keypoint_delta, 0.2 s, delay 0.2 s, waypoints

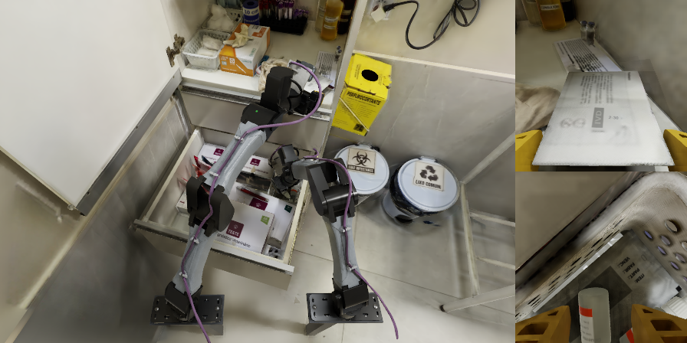R 85 973 601, -16 93 32, 85 -4 53, 36. L 138 550 676, 61 25 75, 78 2 -63, 76. Camera 590, -1 83 56, 100 2 0

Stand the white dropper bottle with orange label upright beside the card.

R498527494506501500498501495 L505515501495509502501512496
